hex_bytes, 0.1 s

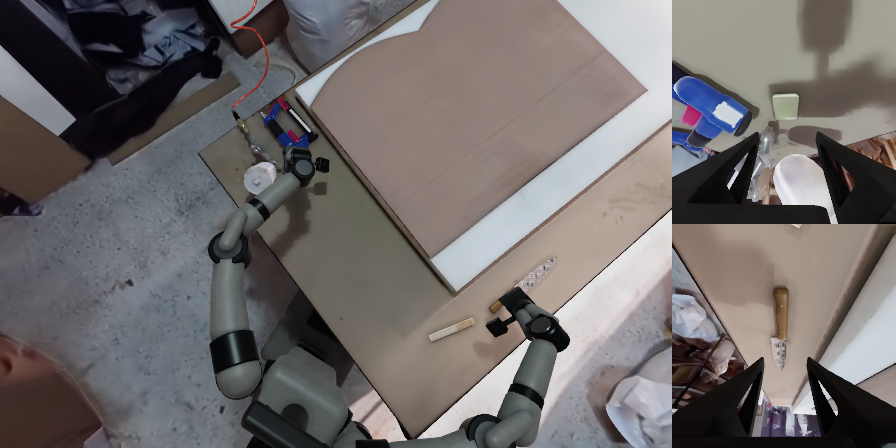R 542 1011 -51, 29 94 17, -62 5 79, 51. L -152 1053 382, -28 96 1, -3 1 -100, 69. Camera 1128, 0 98 18, 100 0 0

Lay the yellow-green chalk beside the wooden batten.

80C8108037DD7E07F26C47FC8038208077FA7FE3C1
